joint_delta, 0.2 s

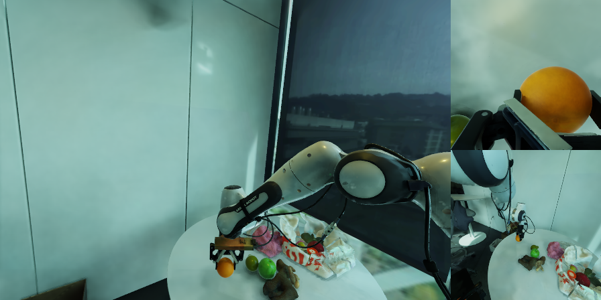R joints 20 45 5 -93 -4 138 40, 625 285 96, -1 2 -100, 25 97 1, 71. Camera 0 533 684, 94 -32 -14, -31 -95 7

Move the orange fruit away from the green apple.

R513559486527486534518460
